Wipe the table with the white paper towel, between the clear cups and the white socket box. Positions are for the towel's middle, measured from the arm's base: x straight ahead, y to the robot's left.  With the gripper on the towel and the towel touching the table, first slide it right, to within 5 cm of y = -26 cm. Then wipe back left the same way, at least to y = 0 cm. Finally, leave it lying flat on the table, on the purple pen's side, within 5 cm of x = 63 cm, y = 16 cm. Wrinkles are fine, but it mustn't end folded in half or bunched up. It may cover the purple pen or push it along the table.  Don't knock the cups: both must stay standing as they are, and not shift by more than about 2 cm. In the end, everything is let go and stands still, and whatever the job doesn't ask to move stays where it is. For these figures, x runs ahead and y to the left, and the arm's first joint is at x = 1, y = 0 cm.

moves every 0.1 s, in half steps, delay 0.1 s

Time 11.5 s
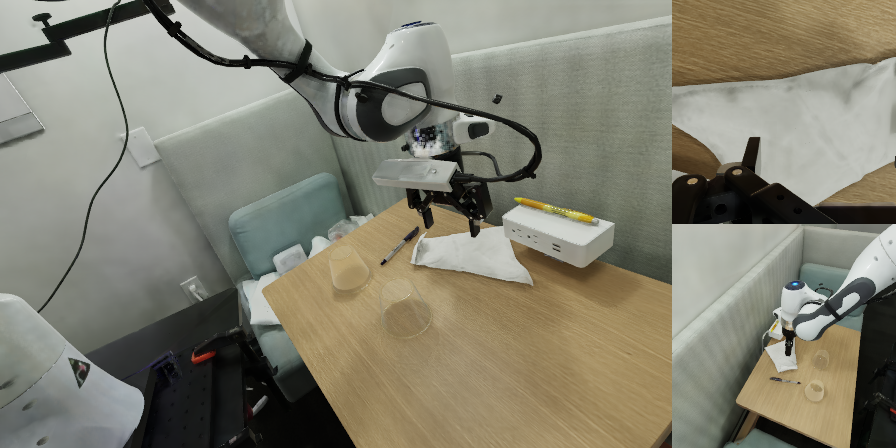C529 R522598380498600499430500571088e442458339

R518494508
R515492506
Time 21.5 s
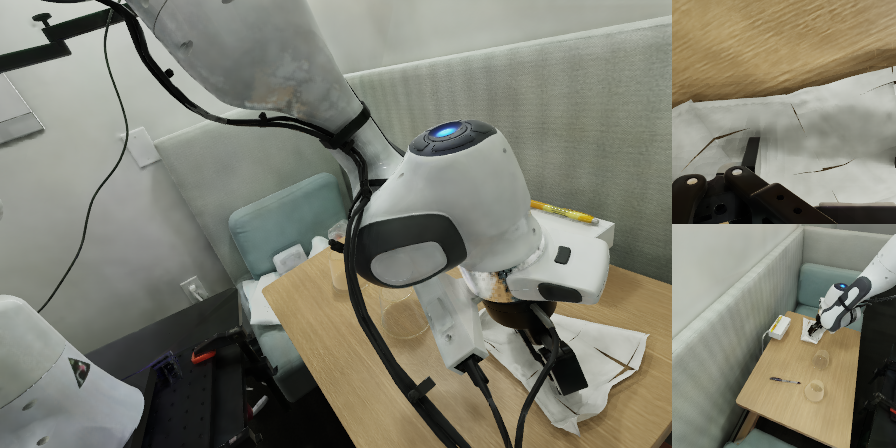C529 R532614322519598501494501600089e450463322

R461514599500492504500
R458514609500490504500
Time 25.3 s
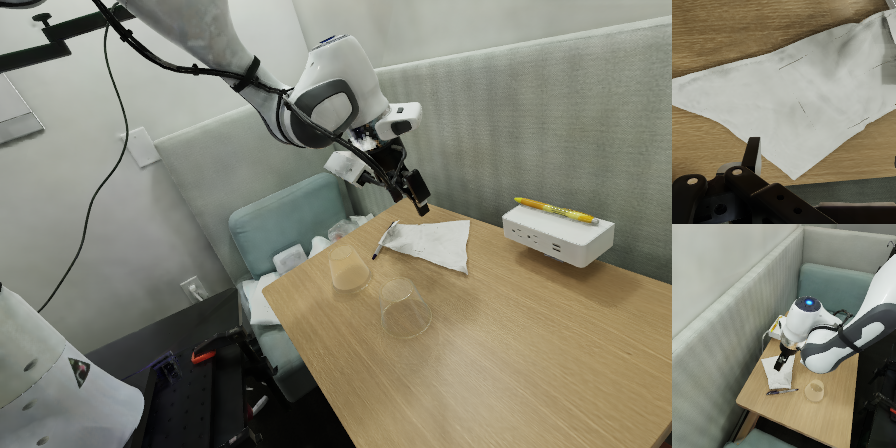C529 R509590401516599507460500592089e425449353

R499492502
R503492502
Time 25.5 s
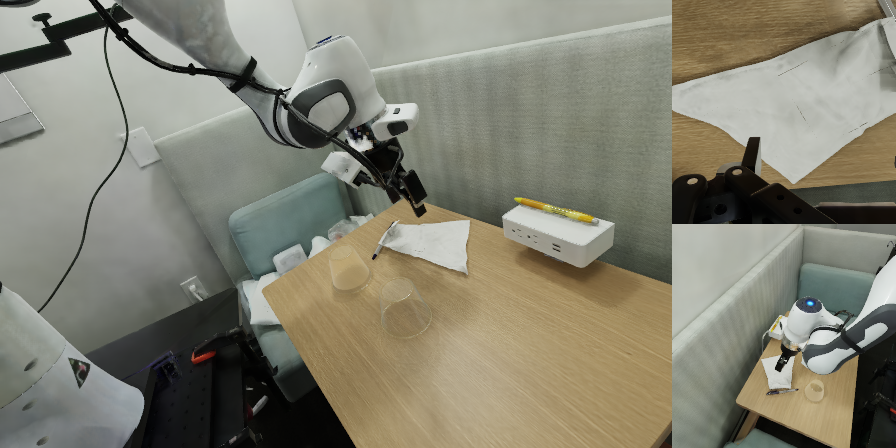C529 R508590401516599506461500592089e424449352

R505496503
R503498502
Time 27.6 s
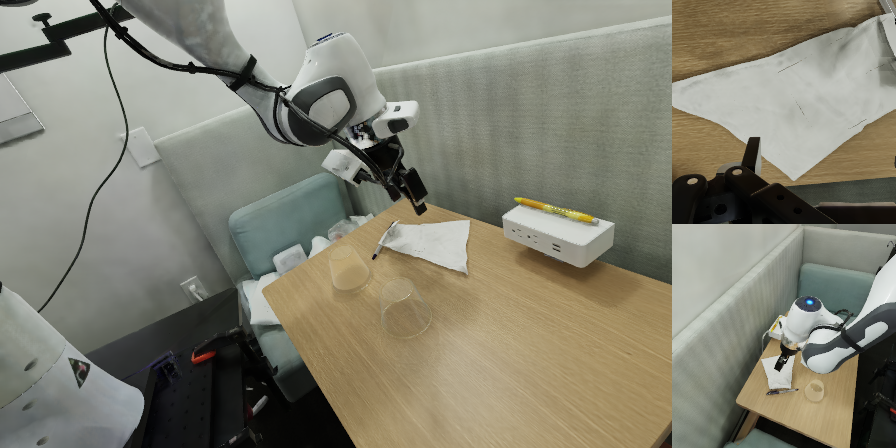C529 R508589401516599506461500592088e424449352

done
